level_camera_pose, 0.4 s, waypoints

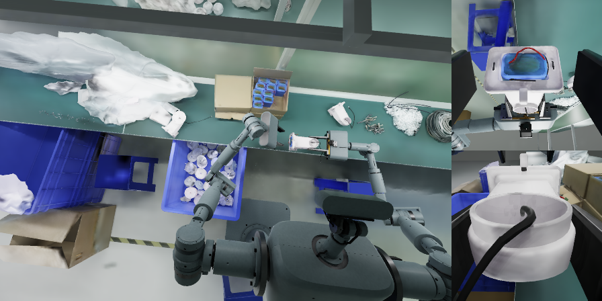R 456 977 208, -99 13 11, 11 1 99, 57. L 286 938 229, 64 77 -7, 11 -1 99, 69. Camera 1560, 0 99 17, 100 0 0
R614744302401513511511501599057 L572734307564577493511499599069

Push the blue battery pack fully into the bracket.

R614744303402513511511500599016 L572735307564577493511500599068
